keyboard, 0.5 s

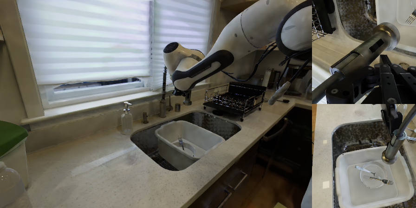R 168 248 864, 32 75 58, -68 60 -42, 0. Camera 473, 1 34 94, 100 -2 0

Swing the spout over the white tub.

> a13 r6 s18 z40
